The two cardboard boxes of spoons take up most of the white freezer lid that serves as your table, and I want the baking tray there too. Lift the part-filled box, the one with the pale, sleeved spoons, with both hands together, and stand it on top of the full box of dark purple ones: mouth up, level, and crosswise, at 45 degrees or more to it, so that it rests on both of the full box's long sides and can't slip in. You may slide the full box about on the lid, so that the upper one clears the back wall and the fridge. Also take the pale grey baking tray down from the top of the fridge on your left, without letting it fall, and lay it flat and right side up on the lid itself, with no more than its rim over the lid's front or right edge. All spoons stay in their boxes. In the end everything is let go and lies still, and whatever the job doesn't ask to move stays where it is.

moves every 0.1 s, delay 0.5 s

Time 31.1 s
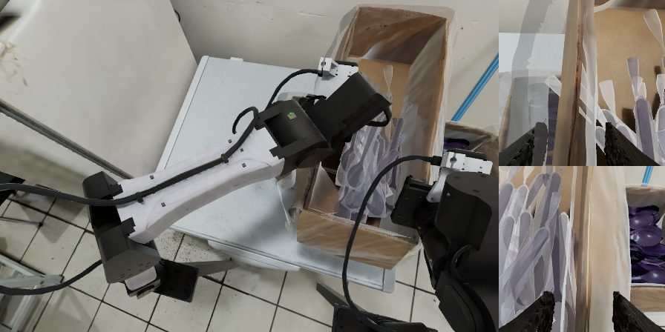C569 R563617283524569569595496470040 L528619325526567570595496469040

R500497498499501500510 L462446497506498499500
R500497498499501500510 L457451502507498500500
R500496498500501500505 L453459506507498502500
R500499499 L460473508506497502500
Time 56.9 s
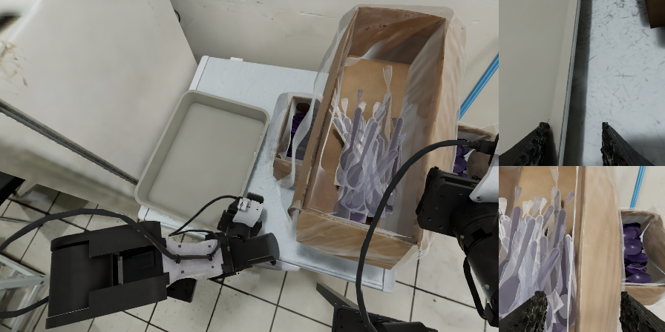C569 R561595279525568569595497469050 L477674286504559581591532473036

L481495499501497510500
L488496499501499508500
L493496499501500507500
L495496499501501506500
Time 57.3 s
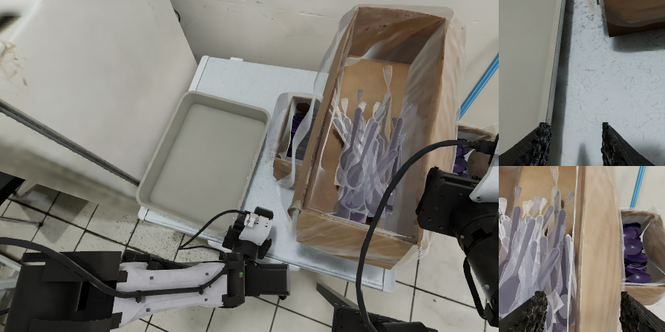C569 R561595279525568569595497469050 L481665276504561579591530472036

L497496499501501505500
L497498500501501504500
L498498500501501503500
hold
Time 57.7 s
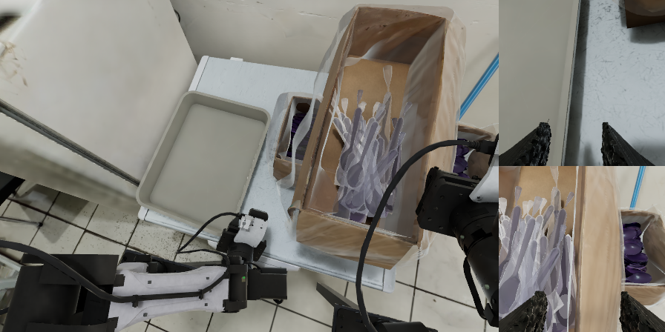C569 R561595279525568569595497469050 L478664276499561579591534475036

hold
hold
hold
hold
